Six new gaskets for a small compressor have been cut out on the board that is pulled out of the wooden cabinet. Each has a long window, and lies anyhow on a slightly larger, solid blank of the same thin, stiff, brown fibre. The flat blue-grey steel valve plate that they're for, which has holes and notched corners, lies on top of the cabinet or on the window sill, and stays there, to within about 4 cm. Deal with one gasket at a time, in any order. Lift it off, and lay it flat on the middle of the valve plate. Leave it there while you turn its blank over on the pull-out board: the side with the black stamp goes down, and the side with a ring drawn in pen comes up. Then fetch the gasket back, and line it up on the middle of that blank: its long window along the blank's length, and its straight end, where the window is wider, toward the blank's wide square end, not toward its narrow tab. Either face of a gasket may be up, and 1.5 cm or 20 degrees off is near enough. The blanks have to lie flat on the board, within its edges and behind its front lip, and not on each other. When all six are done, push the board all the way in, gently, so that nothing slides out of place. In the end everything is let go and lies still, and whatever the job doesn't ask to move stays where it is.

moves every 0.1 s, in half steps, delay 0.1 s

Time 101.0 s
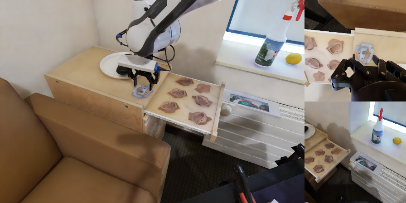C543 R498620400499600500407499536072e566490327

hold
hold
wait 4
R500506500
R500512500
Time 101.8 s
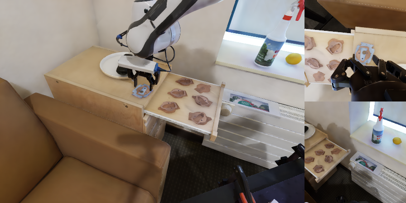C543 R498620400499600500407499536072e566490327

R500516500
R499514503
R499510503
R499508503
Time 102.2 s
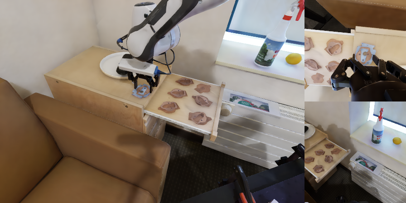C543 R498623400499600500407499536072e565492327

R498506501
R498504501
R498502501500500500473
R500502500500500500473
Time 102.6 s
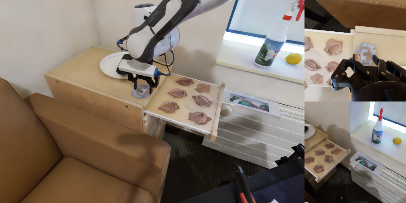C543 R498624400499600500407499536071e565493328

R502502499500500500475
R504506498498500501483
R504506498498500501483
R504506498498500501483
R504506498
R504506498
R504506498
R504506498
R504506498
R504506498
R504506498
R504506498
R504506498
R504506498
R504506498
R504506498
R512494501
R517482502
R554474512500506500490
